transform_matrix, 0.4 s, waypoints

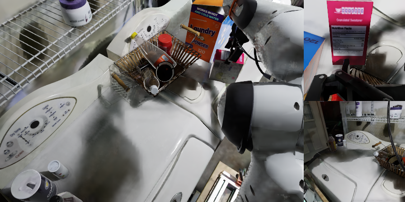R 322 -540 185, 20 6 -98, -44 90 -3, 83. Camera 175 163 790, 34 -46 -82, -79 -61 1
matrix: -0.878 -0.435 0.201 0.322 -0.432 0.900 0.061 -0.540 -0.208 -0.033 -0.978 0.185; gripper: 0.083

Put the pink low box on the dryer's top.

matrix: -0.900 -0.405 0.161 0.313 -0.398 0.914 0.077 -0.599 -0.179 0.005 -0.984 0.182
